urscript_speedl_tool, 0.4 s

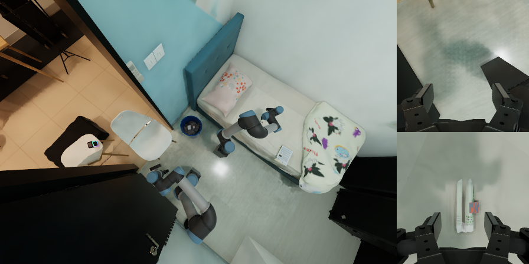R 800 1409 483, 0 100 0, 100 0 -8, 50. L -321 1207 -114, 0 100 0, 92 0 40, 66. Camera 1964, 1 97 22, 100 -1 0

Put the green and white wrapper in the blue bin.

speedl(in_tool([0.013, 0.007, 0.124, 0.00, 0.00, 0.01]), a=5) # right
rq_move(106) # right
speedl(in_tool([0.000, 0.000, 0.000, 0.00, 0.00, 0.00]), a=5) # left
rq_move(58) # left
